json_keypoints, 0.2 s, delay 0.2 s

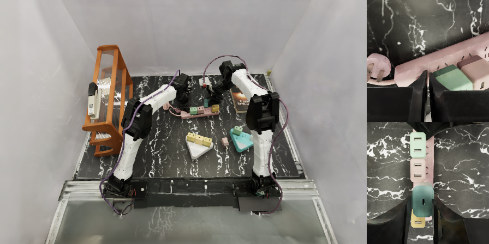R 439 -111 111, -6 69 -72, 99 11 2, 27. L 435 2 43, 29 -29 -91, -10 -96 27, 0. Camera -121 9 845, 51 2 -86, 0 -100 -3
{"right": {"points": [446.6, -194.0, 196.9, 415.6, -113.5, 110.2, 462.6, -108.1, 111.3]}, "left": {"points": [399.9, 36.8, 152.8, 433.6, -7.8, 46.2, 435.6, 11.3, 40.7]}}

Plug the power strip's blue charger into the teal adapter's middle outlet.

{"right": {"points": [439.5, -194.8, 211.4, 418.6, -112.8, 125.7, 438.4, -110.4, 125.5]}, "left": {"points": [397.6, 35.6, 156.9, 432.1, -10.7, 51.2, 434.2, 8.5, 45.4]}}
